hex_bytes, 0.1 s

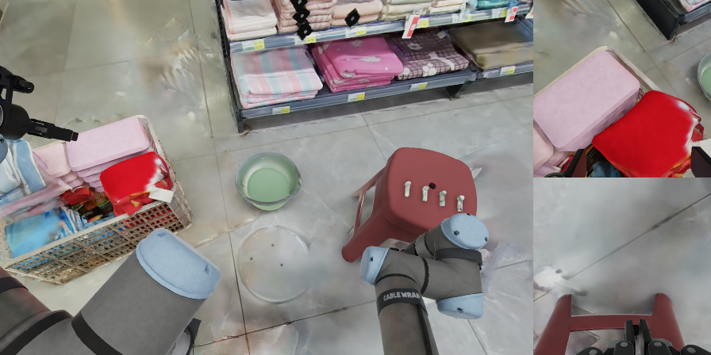R 397 858 190, 0 100 0, -95 0 30, 8. L -512 567 449, 14 88 46, 96 0 -28, 87. Camera 1171, 0 87 49, 100 0 0

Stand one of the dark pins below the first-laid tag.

7EC7D17C8800800800FFF7FC7F07FC800800800017
